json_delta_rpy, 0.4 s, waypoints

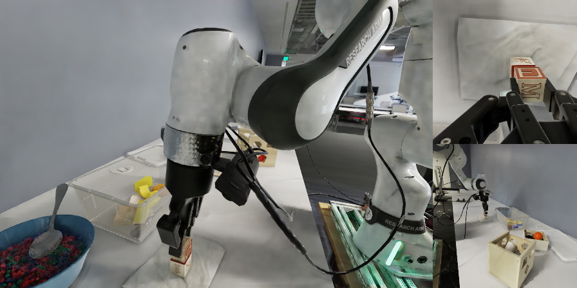R 487 332 69, 9 2 -100, 3 100 2, 30. Camera 365 617 354, 23 -93 -30, -96 -26 8

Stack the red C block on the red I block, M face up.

{"arm": {"position": {"x": -0.3, "y": -0.8, "z": -4.9}, "rotation": {"roll": -0.8, "pitch": -1.5, "yaw": 1.8}, "grip": 0.00}}
